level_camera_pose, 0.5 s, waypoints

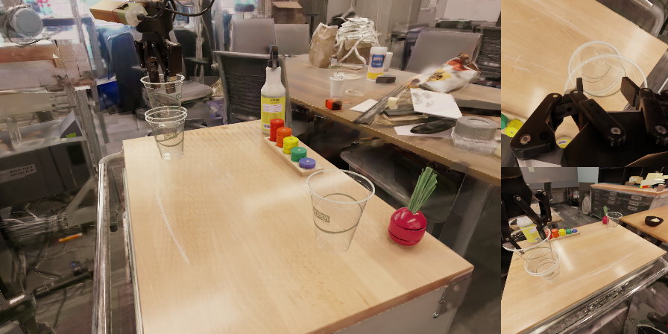R -197 168 710, 0 100 0, -74 0 67, 54. Camera 343, -1 46 89, 100 2 0
R451542427500600500426500567054

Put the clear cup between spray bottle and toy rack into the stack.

R451553427501600499426501568055
